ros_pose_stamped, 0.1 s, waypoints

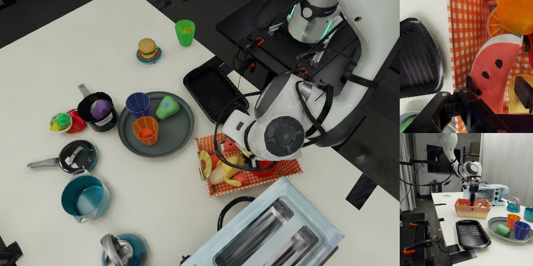R 529 162 81, -21 -32 -92, 47 80 -38, 56. Camera 849 324 811, -31 -34 -89, -73 68 0
pose: {position: {x: 0.5293, y: 0.1621, z: 0.0805}, orientation: {x: -0.260, y: -0.946, z: 0.185, w: 0.062}}
gripper: {position: 0.0557}

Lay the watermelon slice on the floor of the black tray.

pose: {position: {x: 0.5291, y: 0.1612, z: 0.0809}, orientation: {x: -0.257, y: -0.945, z: 0.192, w: 0.055}}
gripper: {position: 0.0550}
